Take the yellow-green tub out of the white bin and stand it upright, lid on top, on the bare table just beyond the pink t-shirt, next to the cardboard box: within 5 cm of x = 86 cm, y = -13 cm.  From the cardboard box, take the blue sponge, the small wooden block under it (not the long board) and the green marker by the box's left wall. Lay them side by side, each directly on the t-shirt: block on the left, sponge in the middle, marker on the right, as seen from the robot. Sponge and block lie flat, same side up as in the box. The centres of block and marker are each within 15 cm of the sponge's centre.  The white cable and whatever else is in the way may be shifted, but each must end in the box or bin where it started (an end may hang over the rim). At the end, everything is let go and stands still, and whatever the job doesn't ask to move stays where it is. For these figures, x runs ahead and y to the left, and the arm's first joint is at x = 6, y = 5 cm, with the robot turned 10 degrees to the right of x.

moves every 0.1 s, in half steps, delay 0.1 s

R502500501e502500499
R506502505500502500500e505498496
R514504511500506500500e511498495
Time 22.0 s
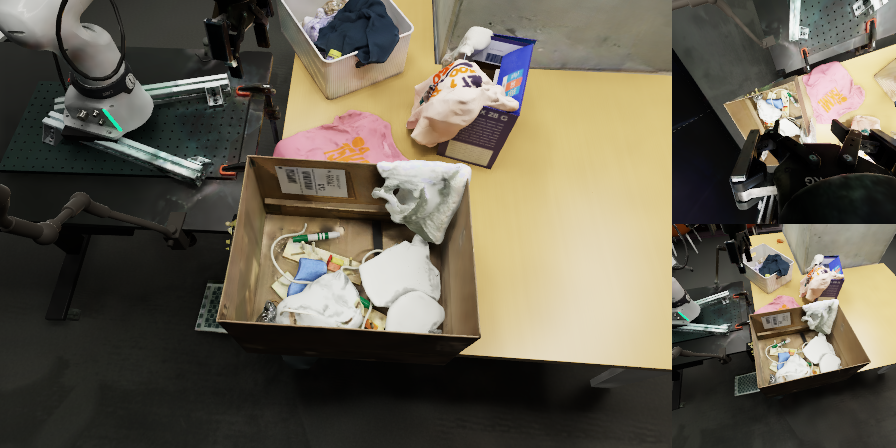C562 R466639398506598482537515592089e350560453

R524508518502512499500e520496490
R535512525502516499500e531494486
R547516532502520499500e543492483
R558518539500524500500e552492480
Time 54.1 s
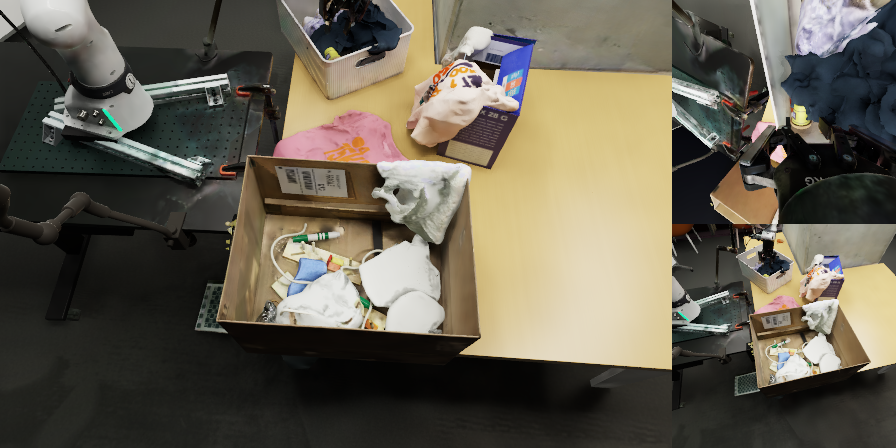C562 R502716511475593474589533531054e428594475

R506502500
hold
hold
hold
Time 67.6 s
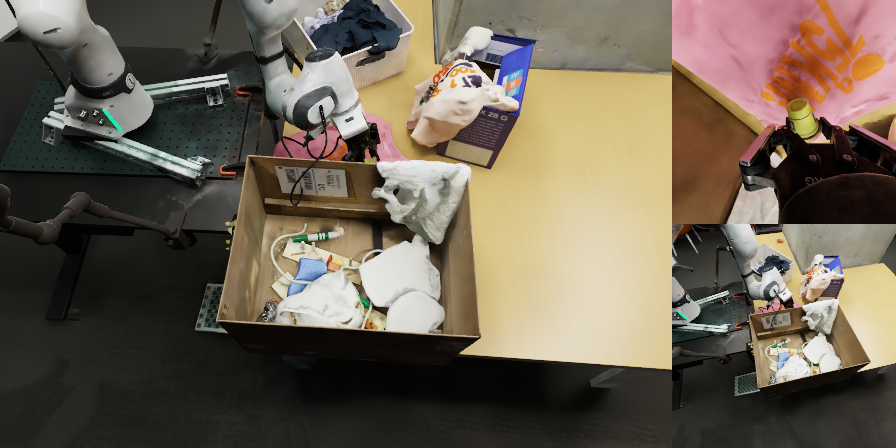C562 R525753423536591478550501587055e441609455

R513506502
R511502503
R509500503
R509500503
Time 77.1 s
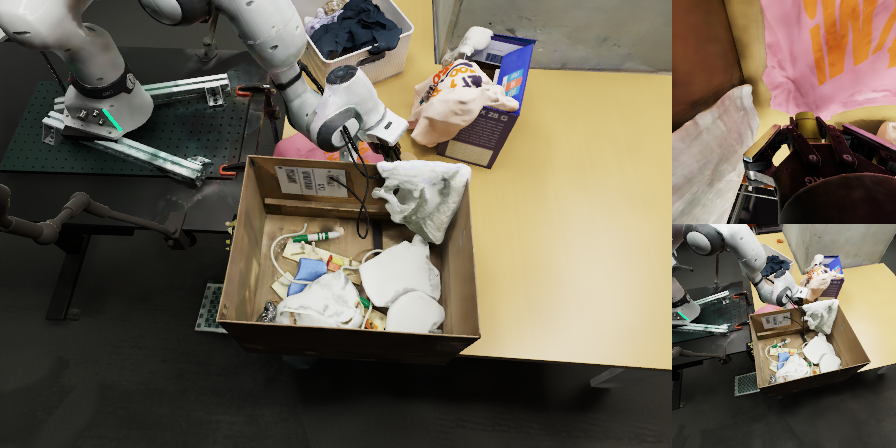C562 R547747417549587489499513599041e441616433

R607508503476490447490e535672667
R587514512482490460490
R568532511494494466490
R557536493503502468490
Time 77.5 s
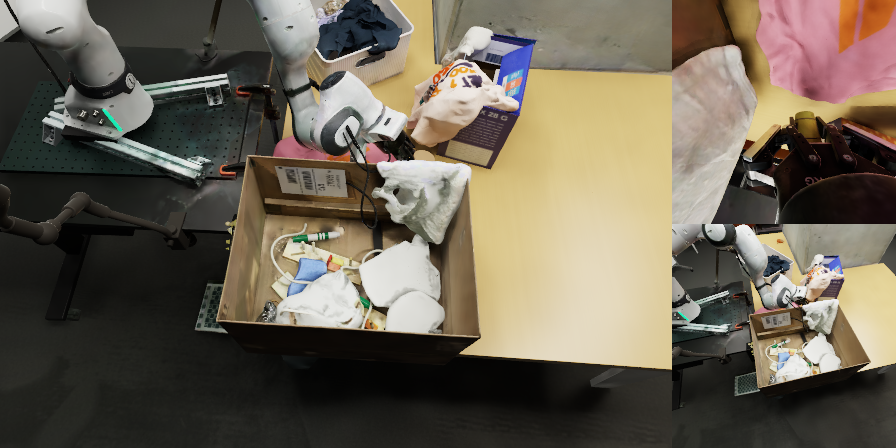C562 R559746418567572482502523597042e447632456

R543524475505506474490
R534528473512512478490
R528530481518516482490
R525528484522518483490
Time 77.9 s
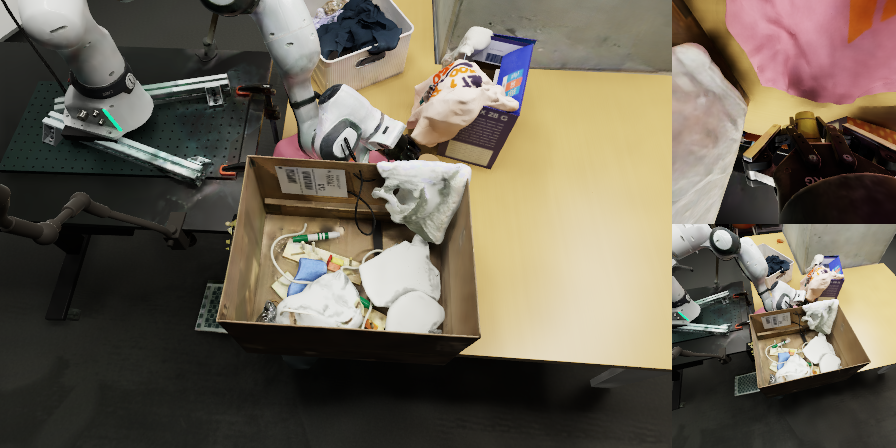C562 R563750418573565481508519598042e447644459

R521526485521516485490
R516526485519514488490
R514526483519514488490
R512524484519514488490
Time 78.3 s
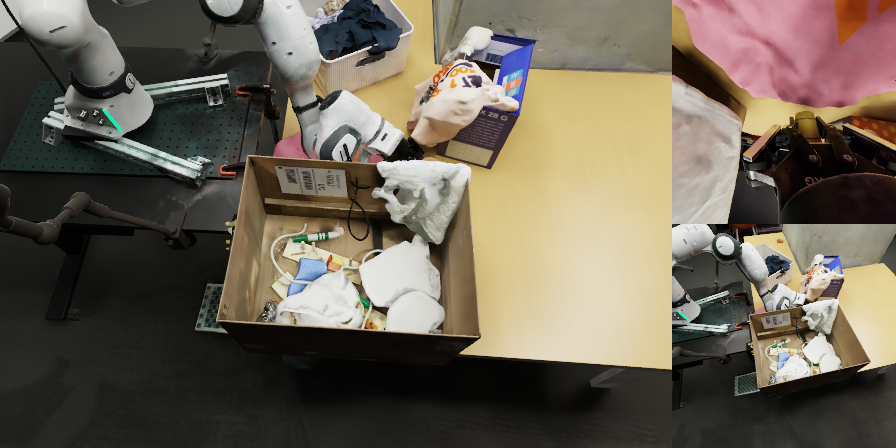C562 R565754418575563481516511598042e446649459

R512524484517514489490e500528458
R510520484516510491490e500522458
R510514484510506493490
R509506481505504494490
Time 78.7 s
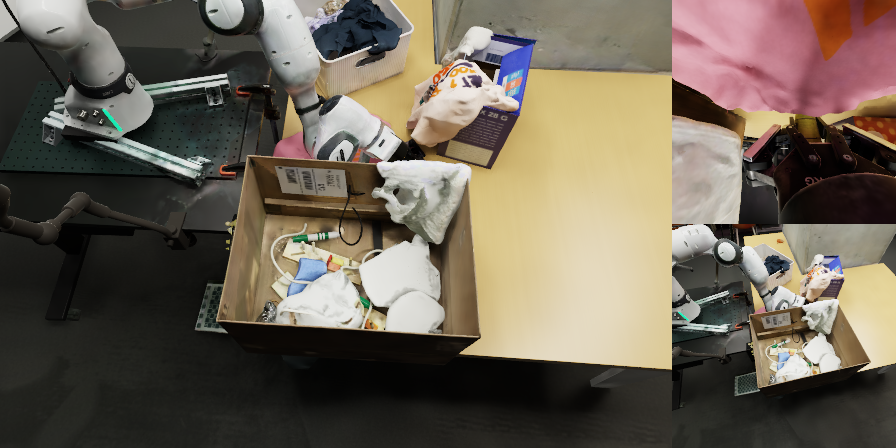C562 R565757418576562481522502597042e446652457

R509502481
R507502483
R506504486
R504504486
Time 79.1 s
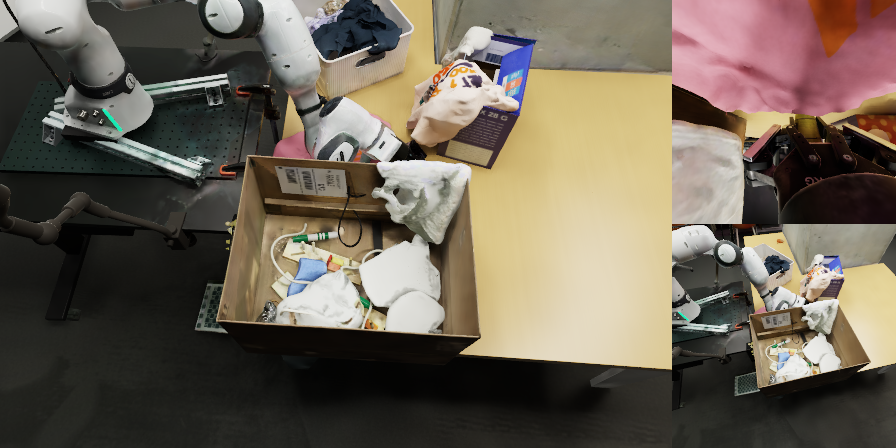C562 R566757417577561481524500597042e446653455

R503504489
R503502495
hold
hold
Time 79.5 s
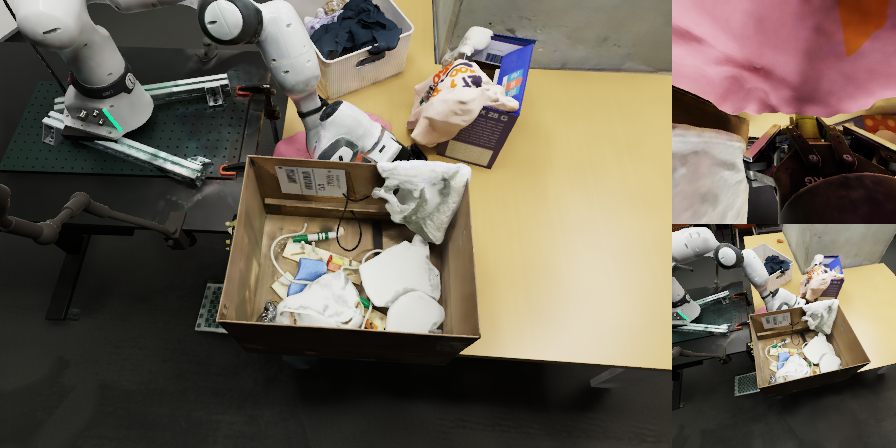C562 R567757415577561481524500597042e446654453

R499500504
hold
hold
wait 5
R494498502500500500521
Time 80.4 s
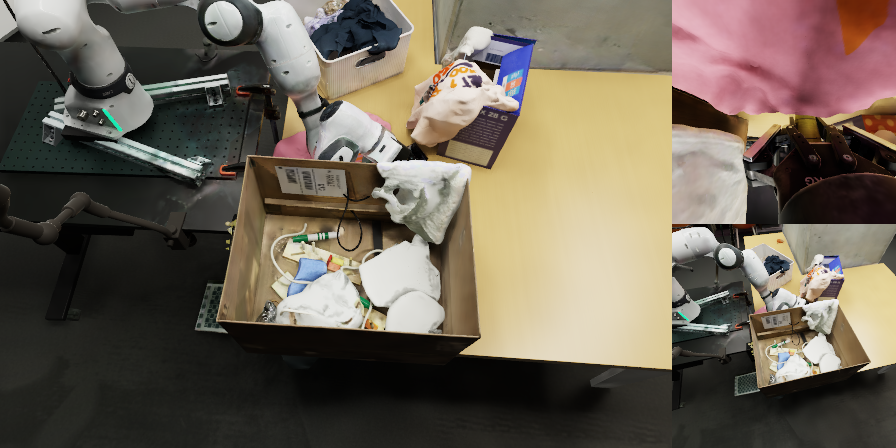C562 R567757415577560481524500597042e446654453

R492494502501500502521
R455466509502500514521
R418438518506500525514
R388408531509500537505
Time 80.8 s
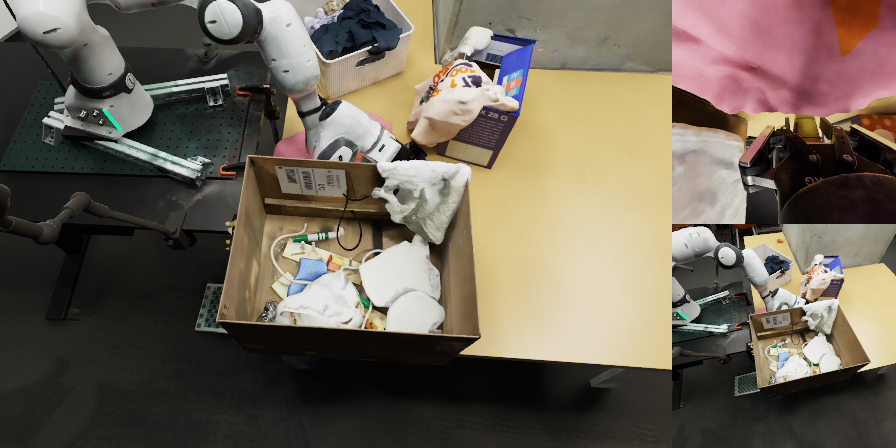C562 R566757416577561482523500597060e446651454

R371386545512504547500
R389406540512506540500
R379406549514508546500
R368408554515506550500
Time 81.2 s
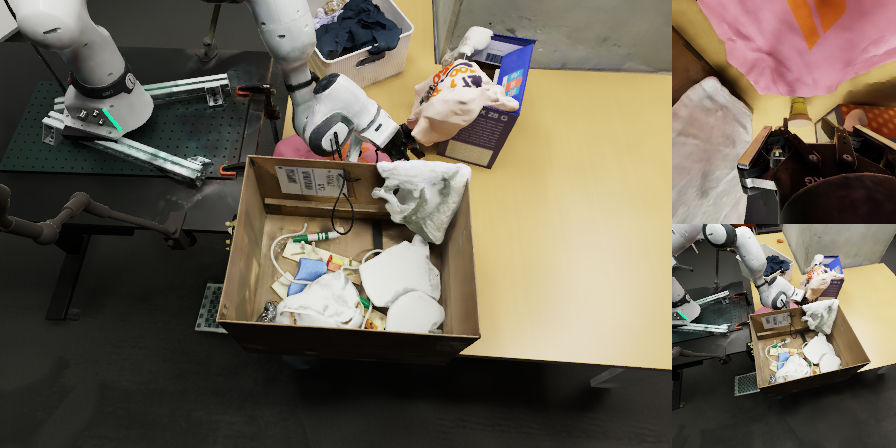C562 R556743420568572484521502598062e446627454

R359396553516504554500
R385410534512502540500
R387392526511498538500
R395396511511492536500
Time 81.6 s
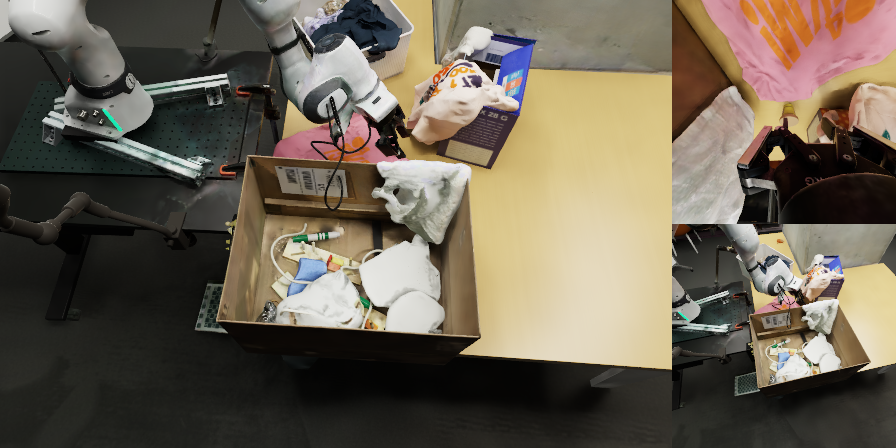C562 R544731427552585489523499597062e437602444

R408414507509488531500
R417396494511482528500
R428422490506486521500
R430408483511480524500
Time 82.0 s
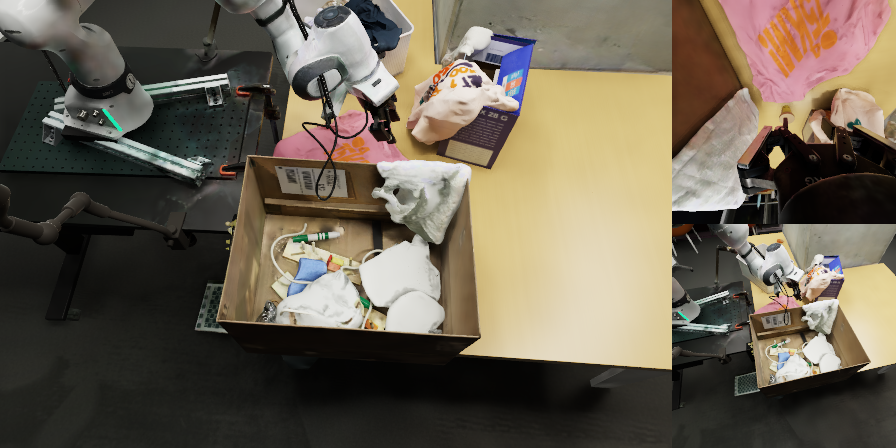C562 R537717427542591497519494598062e424588428

R433394478514474525500
R428378463518468526500
R423368446518464526500
R412386424518466524500
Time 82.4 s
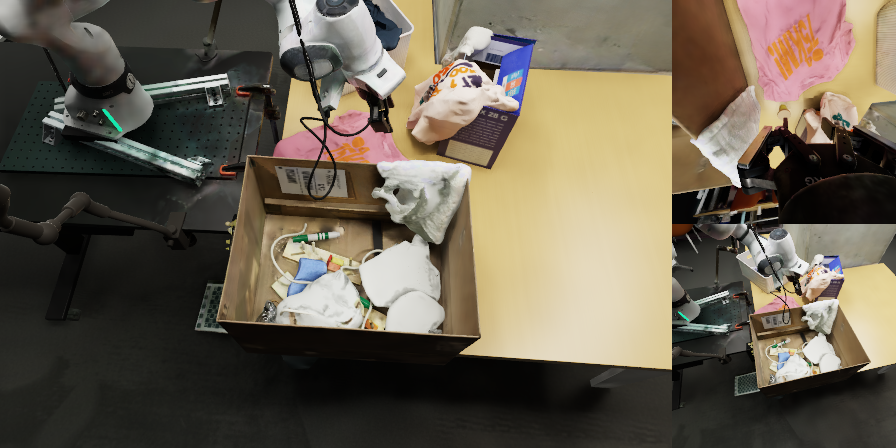C562 R531701423533594510508486599062e411581416

R409406412515468523500
R412444416512474519500
R418470422509480516500
R424488433508484514500
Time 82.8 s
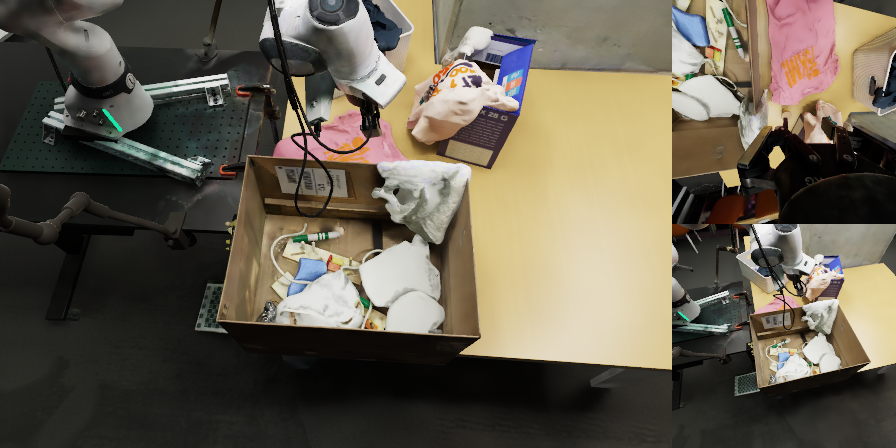C562 R521685407525594522495479598062e398577409

R440498460506488513500
R442502459504490513500
R442504453503490511500
R437506442506490513500e476506476
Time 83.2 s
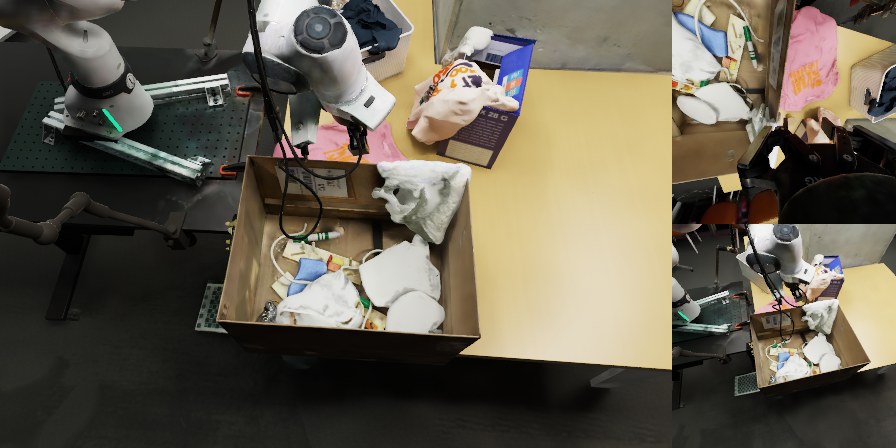C562 R514684397521594526490476597062e393576406

R446506452505492511500e479506479
R445516450505494511500
R447526449505492511500
R441534443505492511500
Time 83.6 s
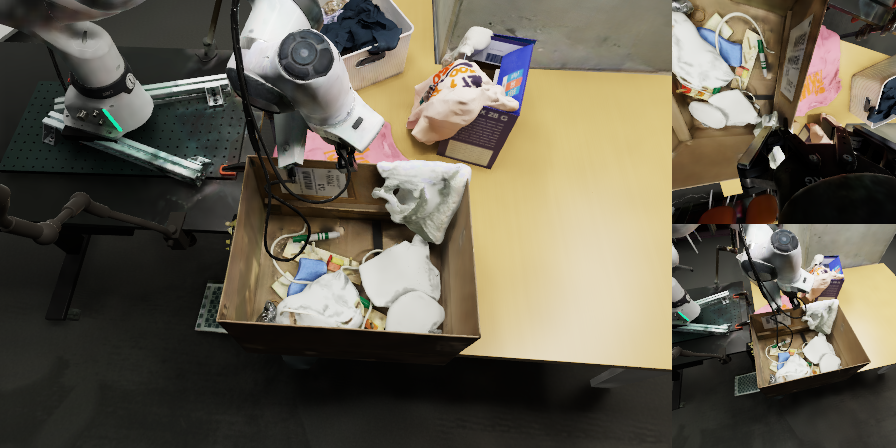C562 R508684387519594528488474596062e390577403

R451530454505492511500
R453548454503494511500
R455564455503492511500
R452578452502492514500
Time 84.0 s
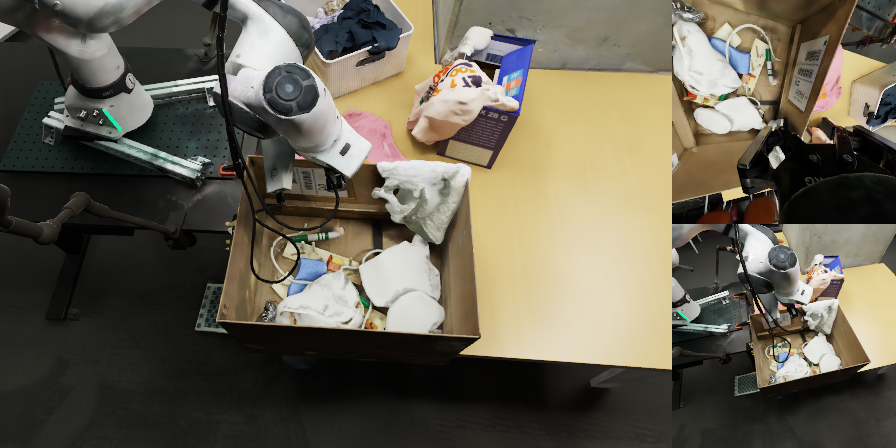C562 R502688379518593531486471595062e387580399

R459566462502492512500
R466576470502494512500
R473586479499494511500
R473598481499494511500
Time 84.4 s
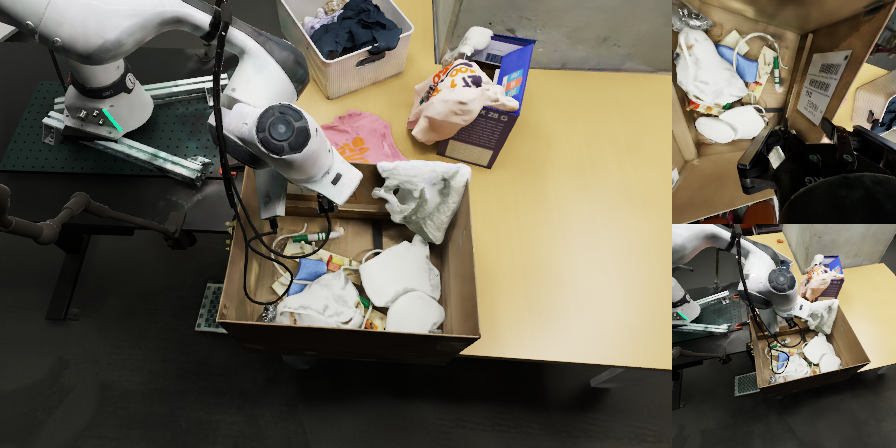C562 R498697373516593533485469594062e387585394

R481584487498496509500
R489590491497496509500
R494596493496496507500
R495602497494496508500
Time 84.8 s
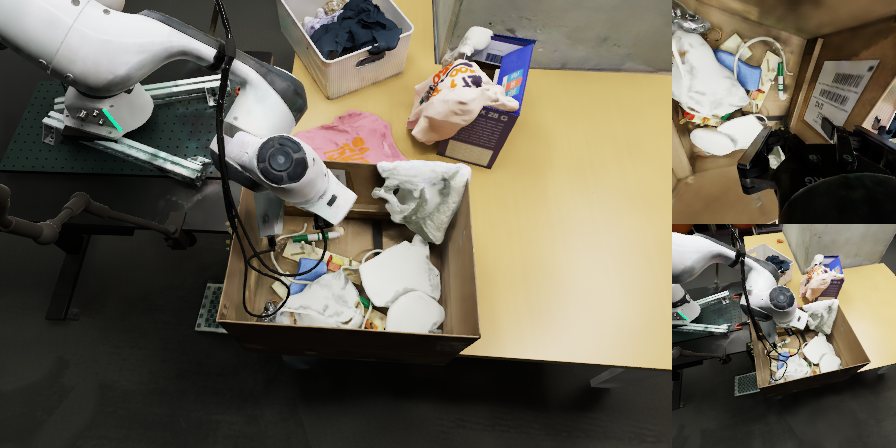C562 R495708371514593535484467593062e389590389

R496588499496498507500
R496582499496498507500
R494572495494498508500
R492564494494498508500
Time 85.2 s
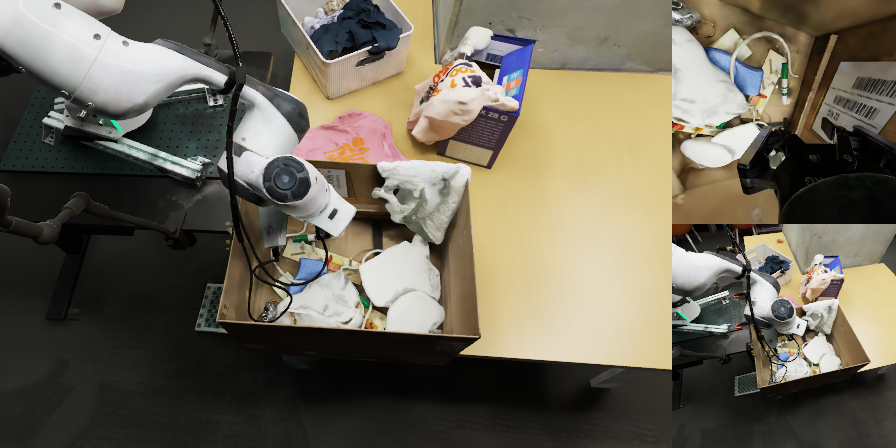C562 R496719372514592535484467593062e391596386

R493558496494498508500
R493550498494498508500
R493544498494498508500
R493540498494496508500
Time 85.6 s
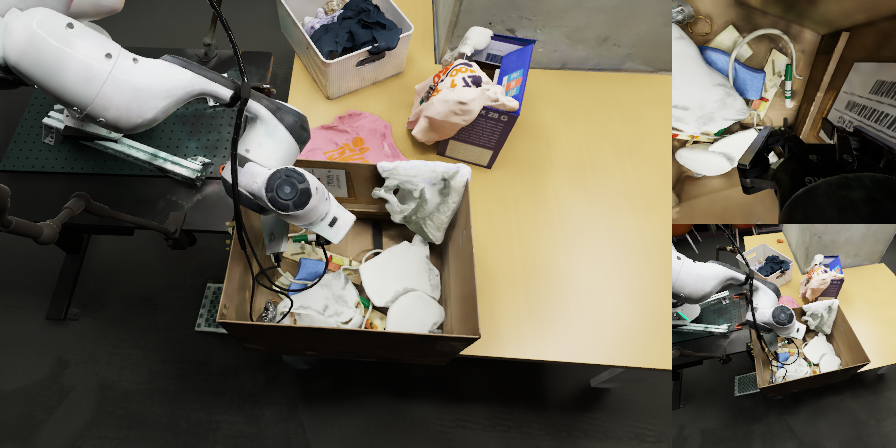C562 R496725372514592535484467593062e393600384

R493538496494496508500
R493538496494498508500
R491538497494498508500
R491534497494498508500
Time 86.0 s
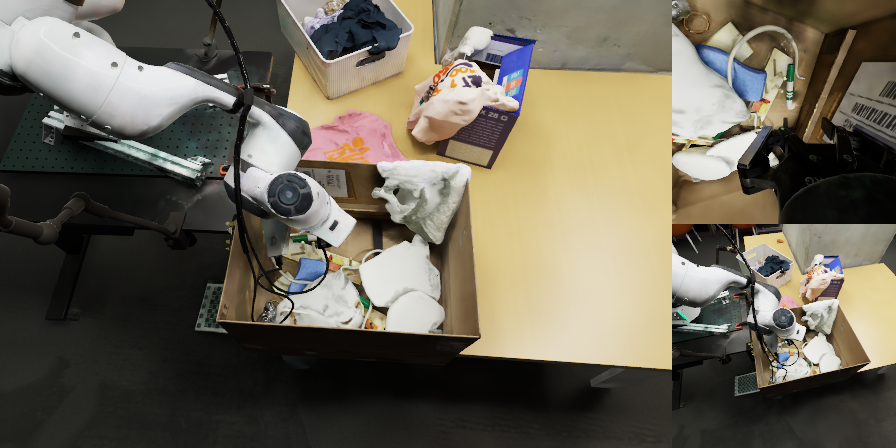C562 R496728372514592536484467593062e394602383

R491528498494496508500
R491522498492496507500
R491520498492496507500
R489518499492496509500
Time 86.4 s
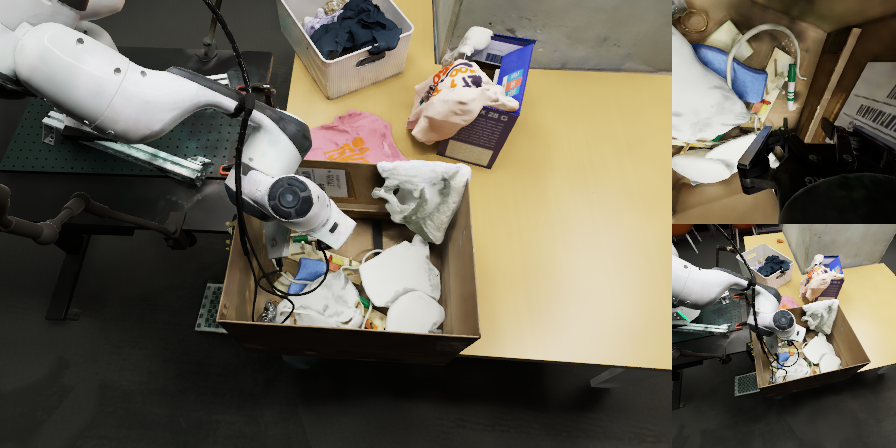C562 R496730371514592535484467593062e394603383

R487518500494496508500
R490514501494498508500
R494508500495500506500
R496502499
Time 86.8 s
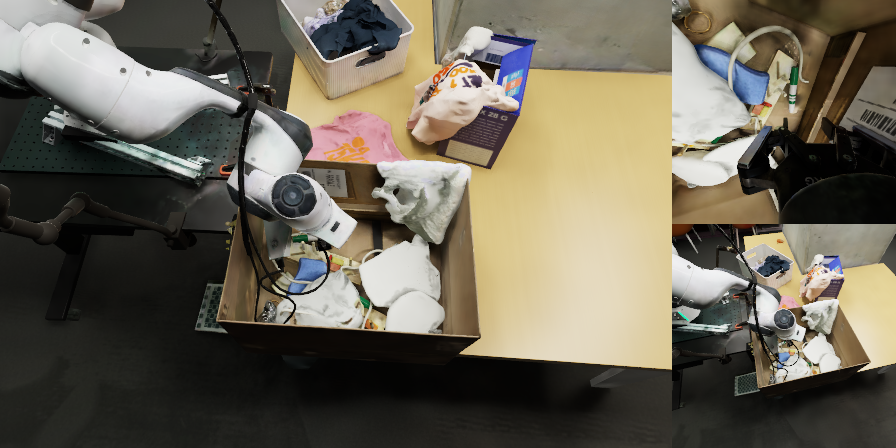C562 R495732372512593534482469593062e395603383

R497498497
R497496497
R497496497
R498496499
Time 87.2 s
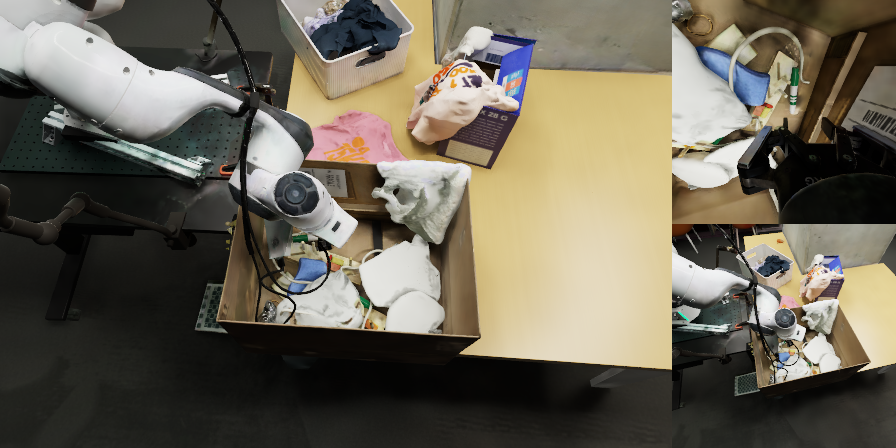C562 R495733371511594533484469594062e396603383

R496496501
R496496501
R496498501
R496498501
R497498503
R497498503
R497500503
R497522509501500504468
R498544513500500508468
R501572518499498511471
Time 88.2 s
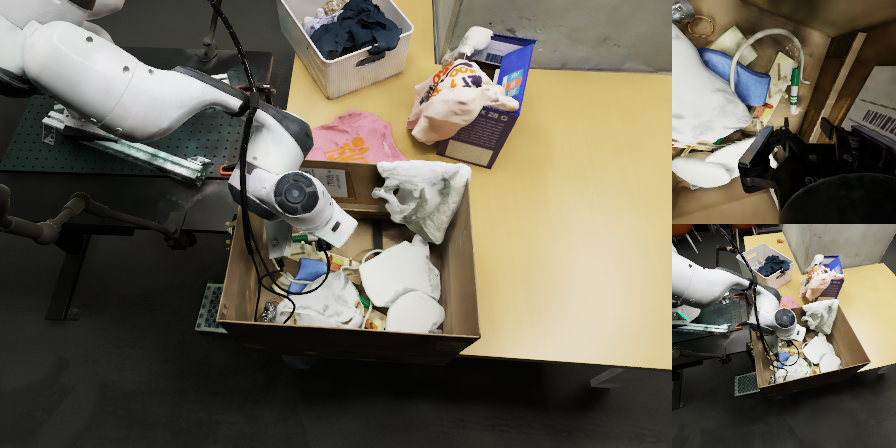C562 R495733371510594532484470594055e397603384

R508588520499498511481
R516590520500498508491
R522572510
R522564504
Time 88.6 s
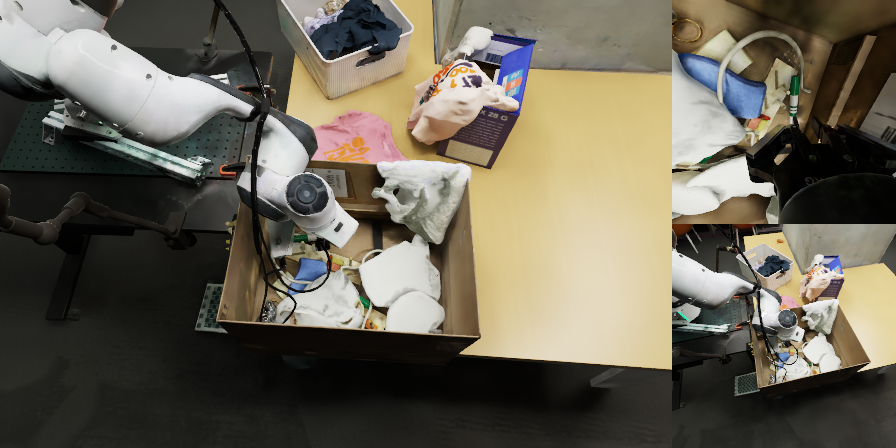C562 R493742375503595531485470594030e401607384

R523556499
R520554498
R521552500
R521548500
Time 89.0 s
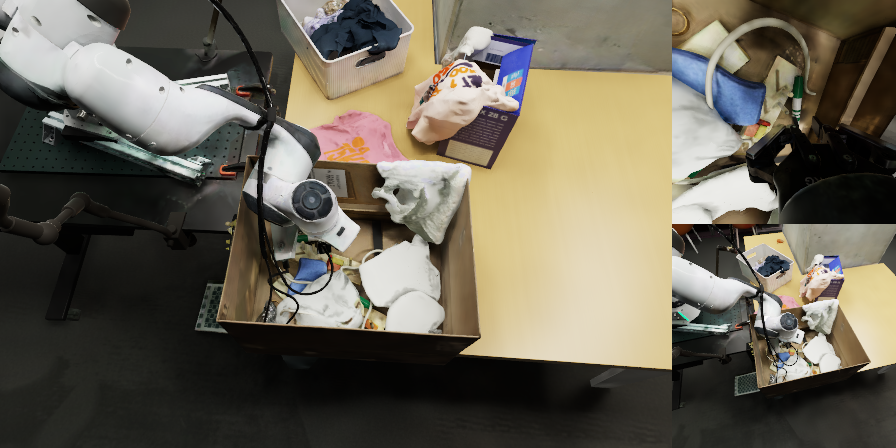C562 R493748375502595531485469594031e404611383

R521544502
R521540502
R521540502
R521540502
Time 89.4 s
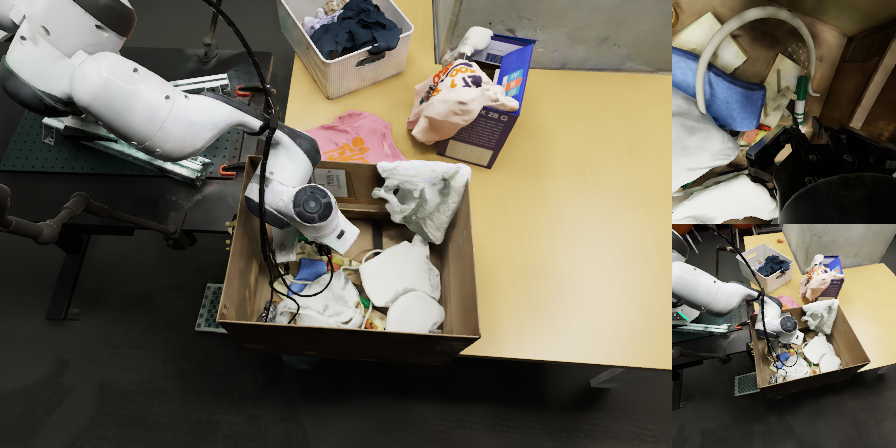C562 R493752376502595531485469594031e405613383

R521536500
R521530500
R520524498
R518522499
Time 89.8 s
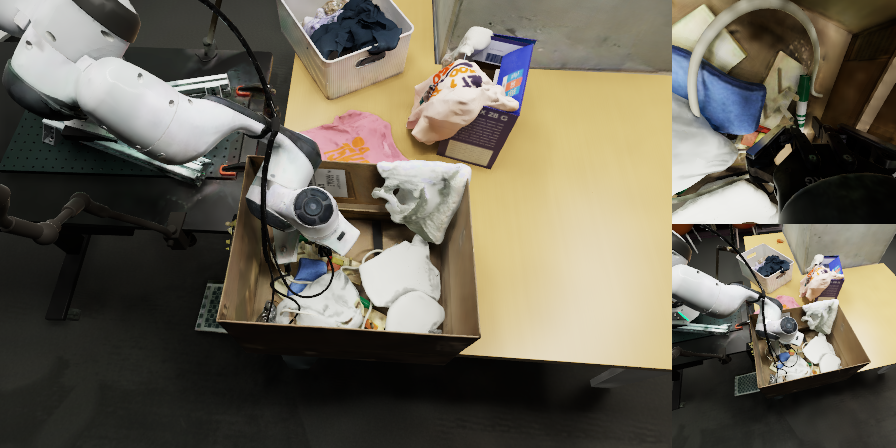C562 R493754376502595531485469594031e405615383

R518520499
R515520500
R511514501
R506508500
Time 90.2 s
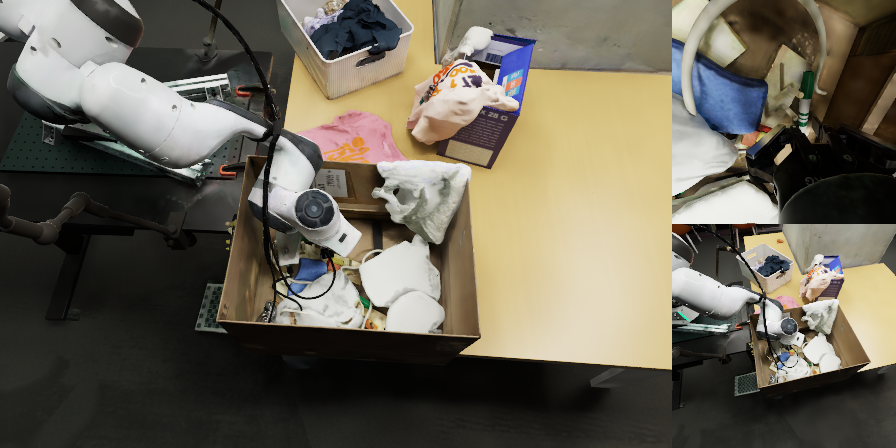C562 R495756376503595532485469594031e406617382

hold
hold
hold
hold
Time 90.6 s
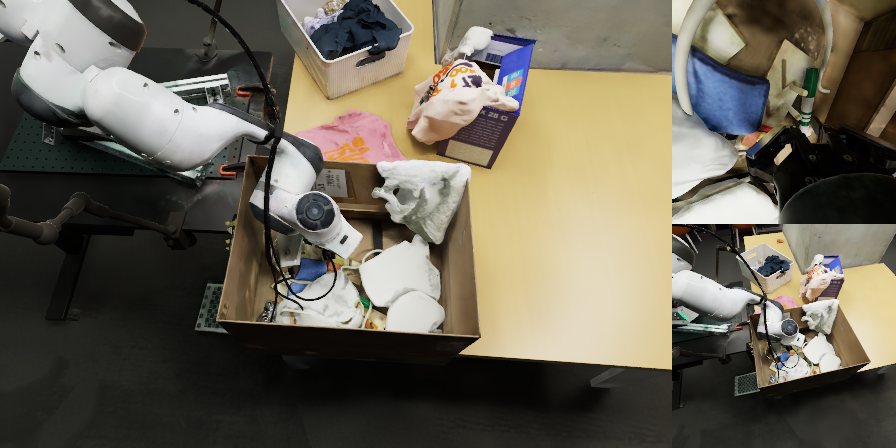C562 R496757376504595532485469594031e406618382

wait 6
R499498502501500502469
R499498502501500502469
R499498502501500502471
R498498501501500502482
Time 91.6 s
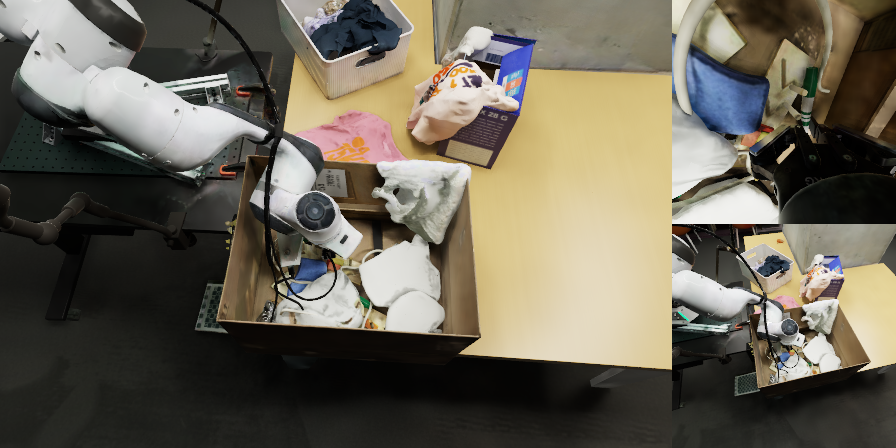C562 R496757376504595532485469594018e406618382

R498498499501500502483
R498498499501500502483
R498498499501500502483
R498498499
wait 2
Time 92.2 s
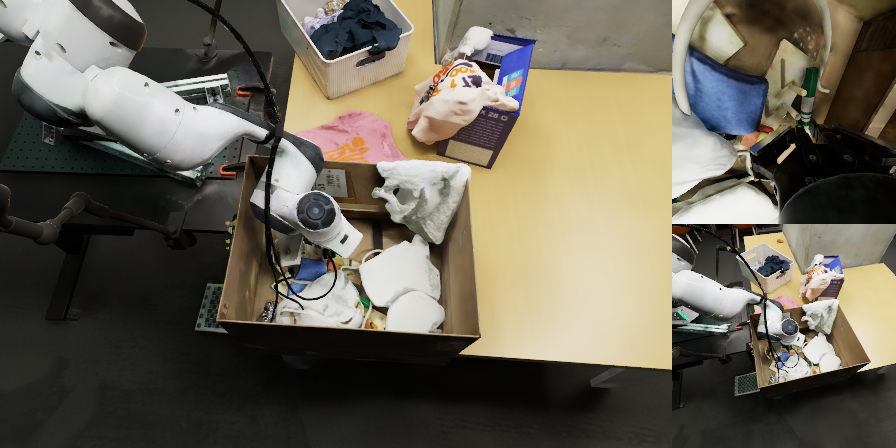C562 R496757376504595532485469594017e406618382

hold
R500468500
R500440500
R500394500
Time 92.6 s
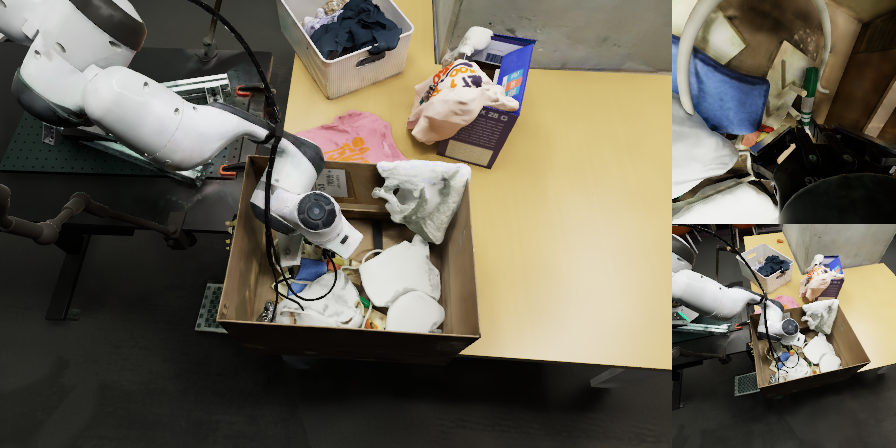C562 R496756375503595532485469594017e406617382

R497356503
R487334504500502500490
R478324504
R472326504500504500490
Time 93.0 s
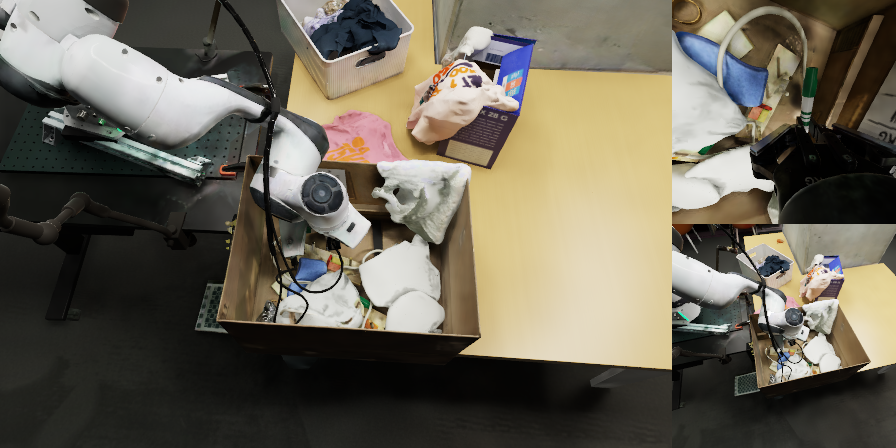C562 R498737374503595530485470594017e403607385

R470330505499504498490
R470336505
R470338505499502498490
R470340503498502499490
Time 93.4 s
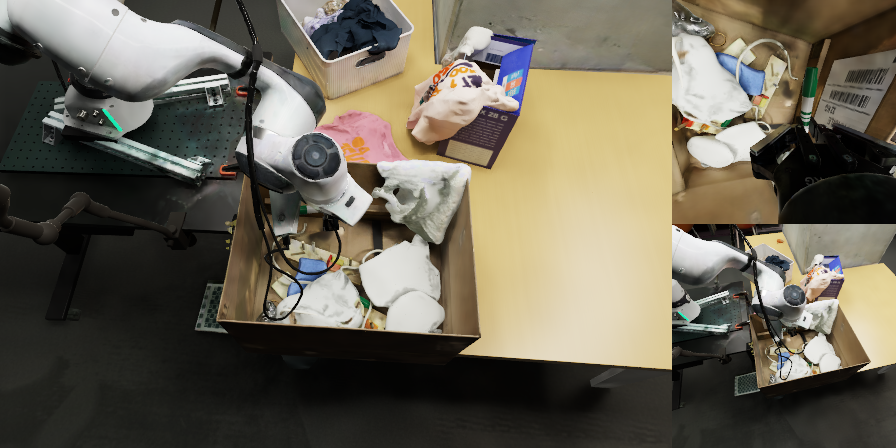C562 R497712372504596529487472595017e396592391

R473340502
R485348521495504497490
R498354540493506496490
R513396563488508495490
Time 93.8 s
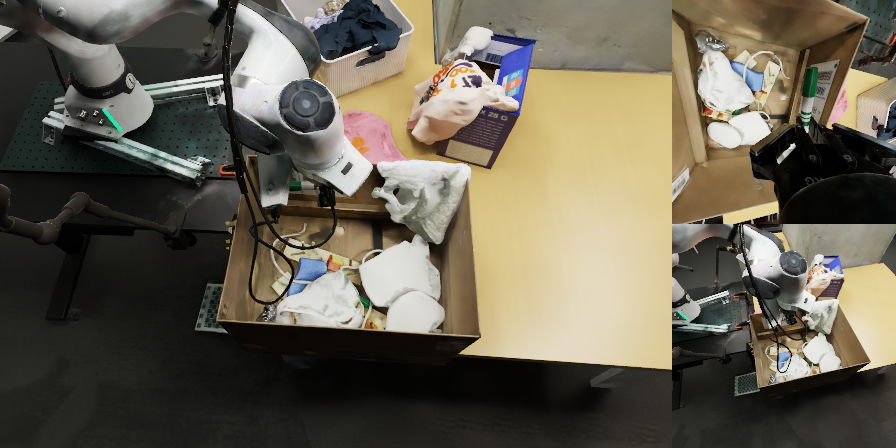C562 R497687372505596527489474596017e391581399

R520436580486512496490
R522470587484514496490
R518492566488512495490
R523502564488512493490
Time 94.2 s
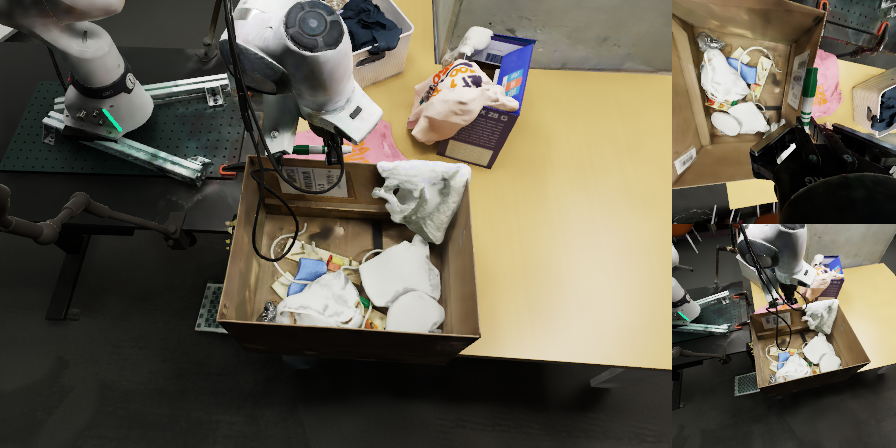C562 R501675383507598520492480598017e390573410

R528504565487512491490
R536506573485514492490
R529504560487512491490
R529504560483512493490
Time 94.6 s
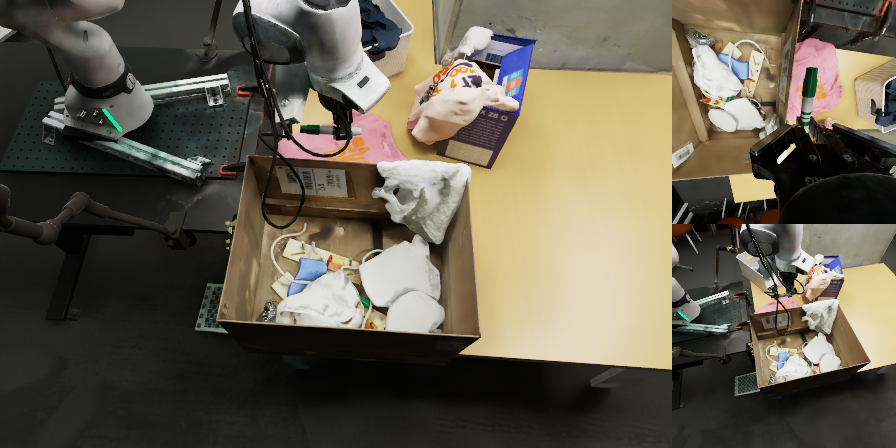C562 R507675395510598515498485599017e391570416

R530506558481512493490
R534508563481512493490
R528508550483510493490
R526526546483510493490
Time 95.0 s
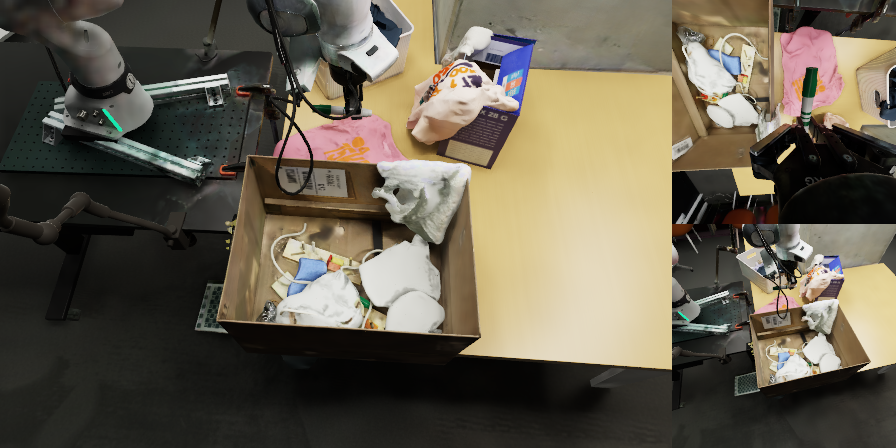C562 R512675406512599507503492600017e394569421

R527544540483512493490
R530560543483512493490
R523552535488510493490
R520568523494506493490
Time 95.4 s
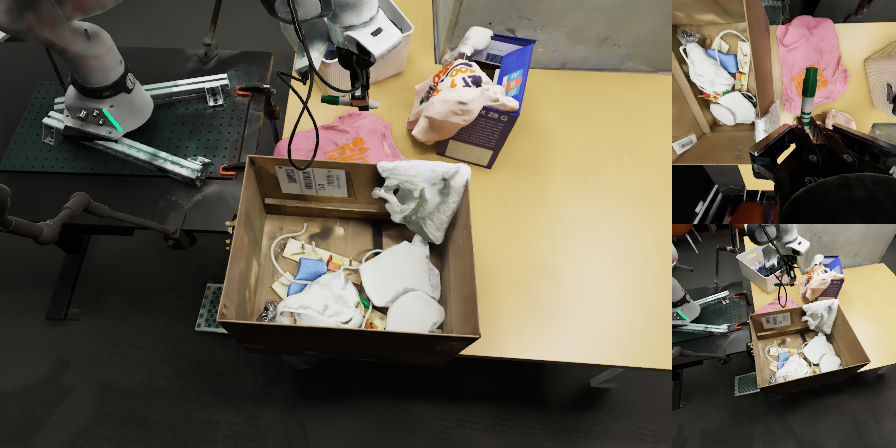C562 R516679414514599498508501600017e397569423

R515584508496504493490
R513602500496504493490
R509592502500502494490
R508596506501502496490
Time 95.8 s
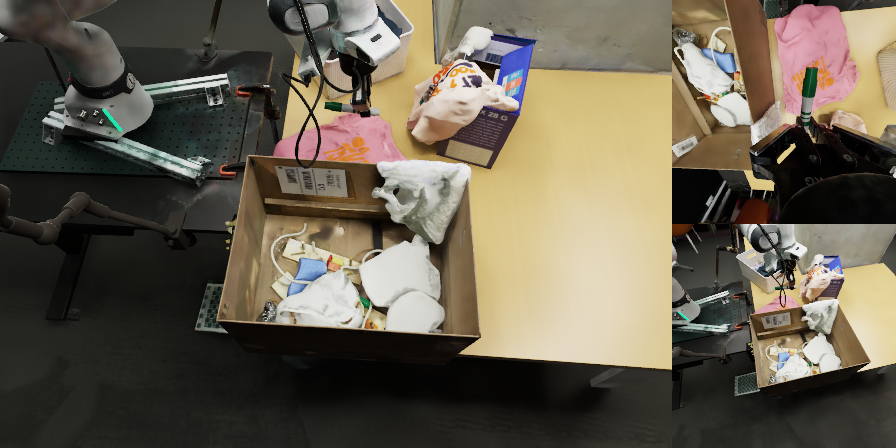C562 R517689416515599492511506599017e401572423

R510596505
R509604503500502494490
R508588506
R508592506501502496490
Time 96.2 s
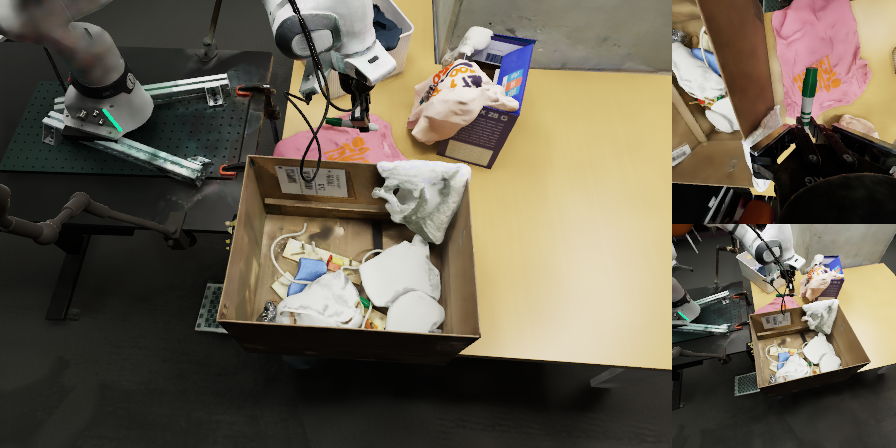C562 R517701416515598490513508599017e407576419

R506596507
R508604506500502494490
R511588507
R512592507
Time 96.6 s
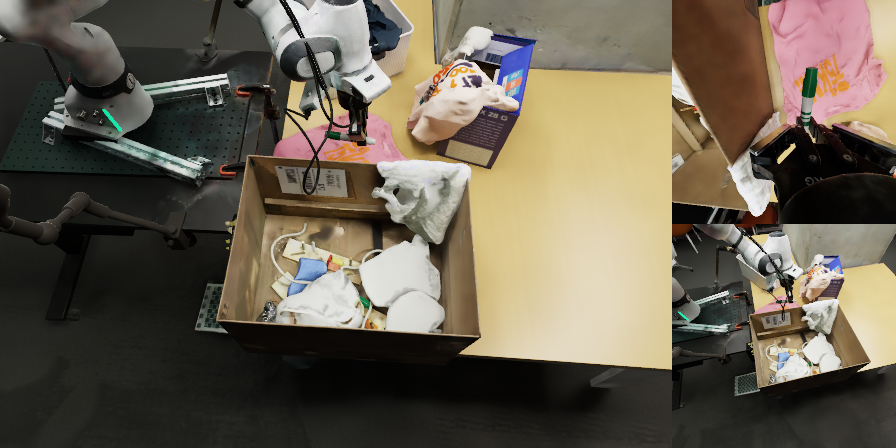C562 R517714416515598488515510598017e412581418

R514596506501500496490e555554494
R516604504e560560497
R515590508
R516594506
